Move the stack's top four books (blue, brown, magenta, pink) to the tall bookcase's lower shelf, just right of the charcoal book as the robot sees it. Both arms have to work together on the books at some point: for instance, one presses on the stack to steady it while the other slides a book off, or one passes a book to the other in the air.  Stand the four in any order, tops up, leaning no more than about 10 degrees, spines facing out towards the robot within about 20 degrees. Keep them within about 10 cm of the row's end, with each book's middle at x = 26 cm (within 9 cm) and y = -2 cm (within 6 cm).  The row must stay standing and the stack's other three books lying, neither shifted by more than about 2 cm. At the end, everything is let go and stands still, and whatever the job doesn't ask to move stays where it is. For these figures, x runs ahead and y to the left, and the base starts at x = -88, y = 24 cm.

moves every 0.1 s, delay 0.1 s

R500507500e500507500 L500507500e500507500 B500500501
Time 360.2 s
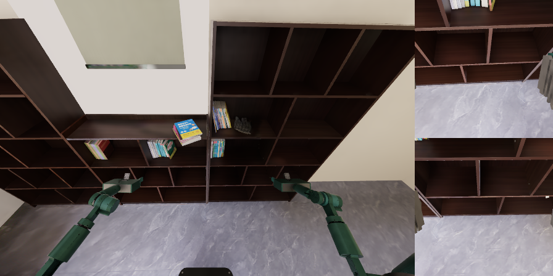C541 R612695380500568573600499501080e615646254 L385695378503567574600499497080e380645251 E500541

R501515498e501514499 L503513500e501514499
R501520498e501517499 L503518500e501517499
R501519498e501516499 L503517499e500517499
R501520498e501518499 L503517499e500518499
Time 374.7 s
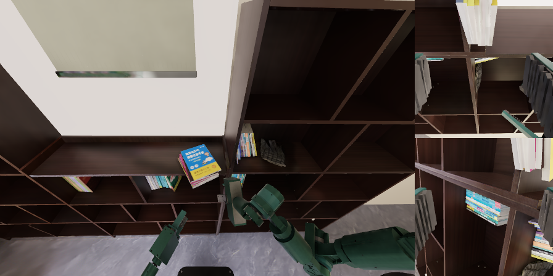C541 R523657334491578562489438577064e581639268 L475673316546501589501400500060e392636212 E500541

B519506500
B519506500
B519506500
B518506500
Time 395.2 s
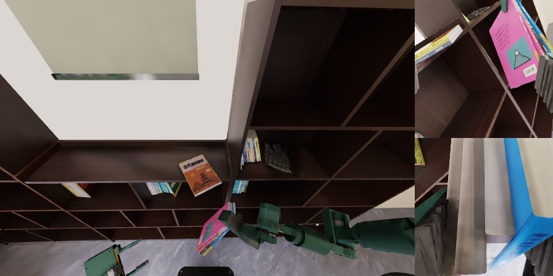C541 R530689310480588543582539458037e612638279 L438679284584506553544550426076e342619215 E500541

R563529507513489480490
R563528509513489481490
R562528515513489482490
R560529519512490482490
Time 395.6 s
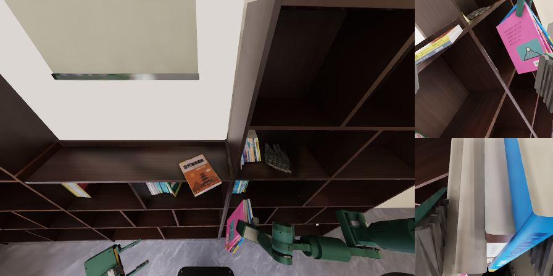C541 R556701314495582557596520479037e628636278 L438679284584506553544550426076e342619215 E500541

R558529524512491483490e530493493
R556529528511491484490e528493491
R552527531510492485490
R548525533509492486490
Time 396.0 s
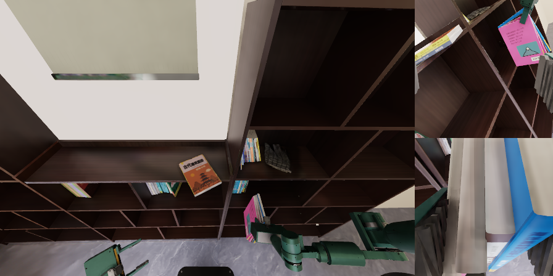C541 R578713325504573569600501494037e638632277 L438679284584506553544550426076e342619215 E500541

R535519539507494490490
R525514544505496493490
R512508550504498496490
R504505554e491498514
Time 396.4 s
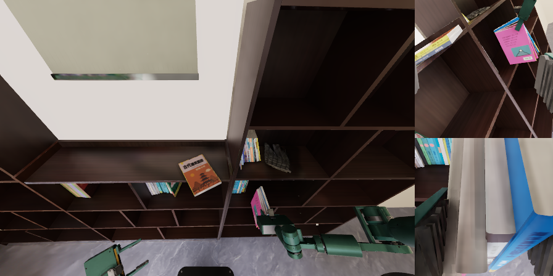C541 R588720342506567574600491500037e640630282 L438679284584506553544550426076e342619215 E500541

R501503555e488499515
R501503554
R500502550
R499502547
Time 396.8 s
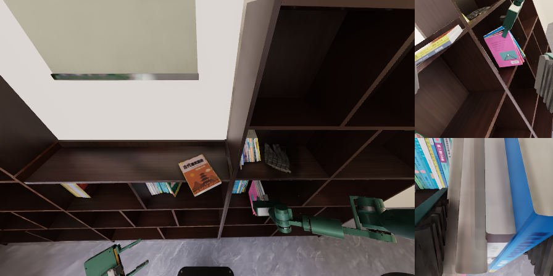C541 R588722364506567574600491500037e635628289 L438679284584506553544550426076e342619215 E500541

R499503540
R500502535
R500502531e484501507
R500502529e483502506
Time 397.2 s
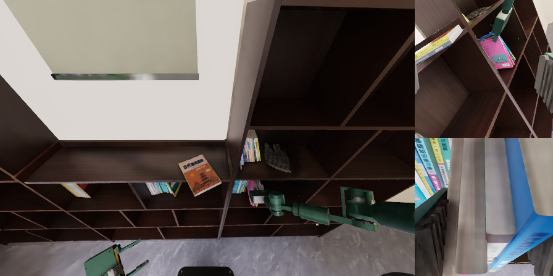C541 R587723379506566575600491500037e628627295 L438679284584506553544550426076e342619215 E500541

R500502524
R500502521
R500501515
R501500510
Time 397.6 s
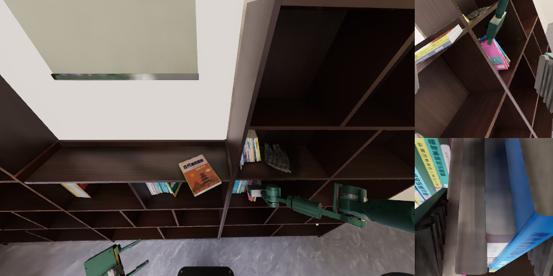C541 R586724387506566575600491500037e623627298 L438679284584506553544550426076e342619215 E500541

R502500505
R502499503
R502500501
R503500501
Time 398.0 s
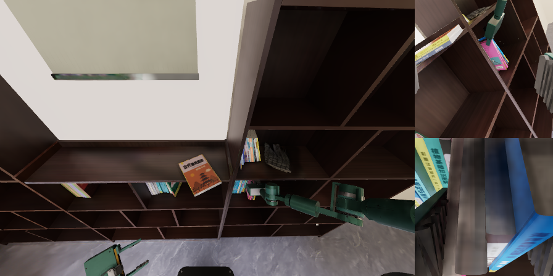C541 R585724388506566575600491500037e621627298 L438679284584506553544550426076e342619215 E500541

R503500501
R503500501
R502500501
hold
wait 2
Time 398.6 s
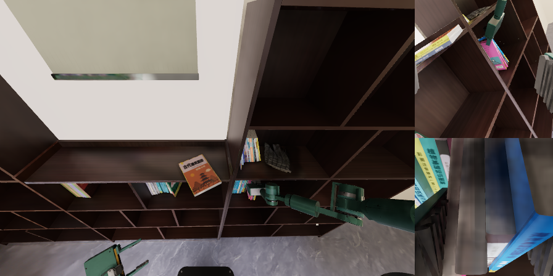C541 R586724388506566575600491500037e621627298 L438679284584506553544550426076e342619215 E500541

hold
R499501500
R498503500500501500490
R498503500
R498503500
R498504500500501501490
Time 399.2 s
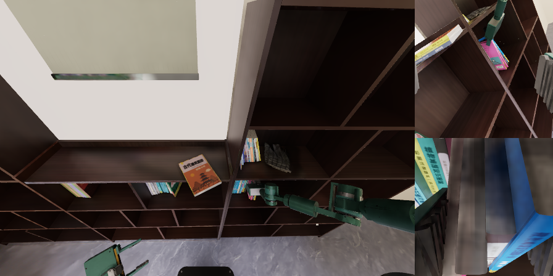C541 R586725388508566575599490499037e620627298 L438679284584506553544550426076e342619215 E500541

R498504500
R499504500
R499505499
R500500500500500500490
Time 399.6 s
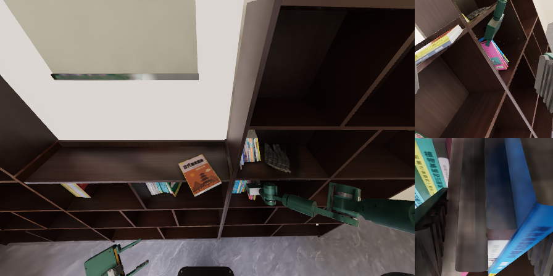C541 R586725390508565576599489499037e618627298 L438679284584506553544550426076e342619215 E500541

R500500500
R500502499
R500502499
hold
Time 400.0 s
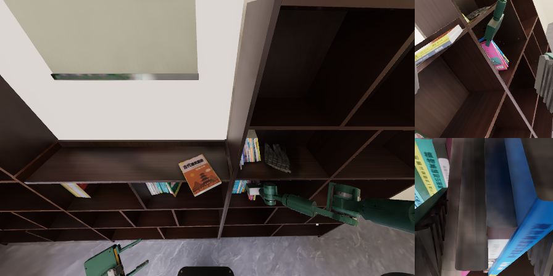C541 R586725389508565575599489499037e618627299 L438679284584506553544550426076e342619215 E500541

hold
R499502499500500500518
R499502499500500500518
R500501499500500500515
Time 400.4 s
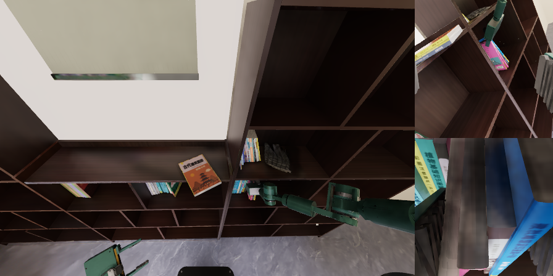C541 R585725390508565576599489499051e618628299 L438679284584506553544550426076e342619215 E500541

hold
hold
hold
hold
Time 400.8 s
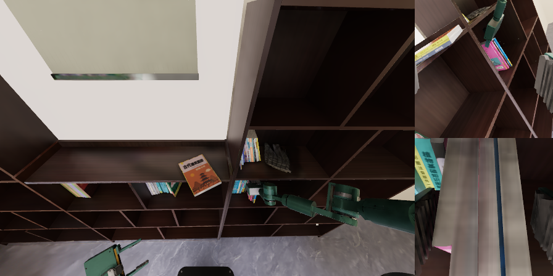C541 R585725389508565576599489499054e618628298 L438679284584506553544550426076e342619215 E500541

hold
hold
R499498495
R499496490
R500495484
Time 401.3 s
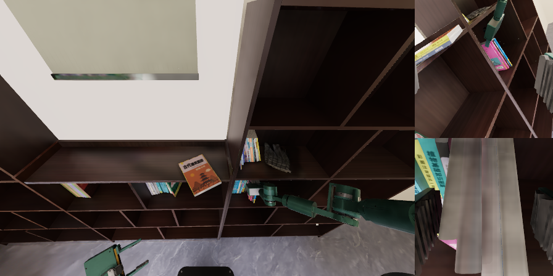C541 R585724388507565576599490499054e620628297 L438679284584506553544550426076e342619215 E500541

R500493479
R500492476
R500492476
R500490471501500501511
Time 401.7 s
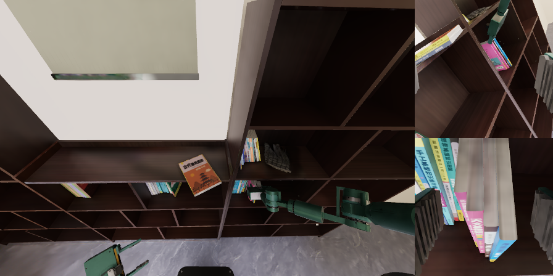C541 R584720378508565576599490499054e627629293 L438679284584506553544550426076e342619215 E500541

R500490466503500502511
R501489459507500503514e520512465
R500488454509500504510e519514457
R500490453508499504509
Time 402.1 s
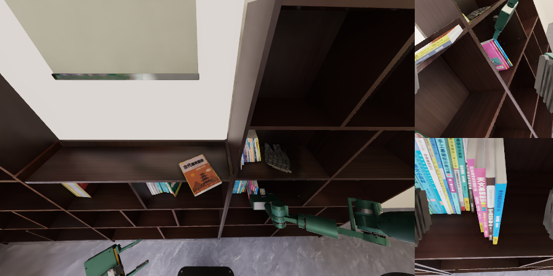C541 R583715362504558581600495498075e634632282 L438679284584506554544550426076e342619215 E500541

R500490455508499504505
R501493466506500503500
R500495478504500502500
R500498490
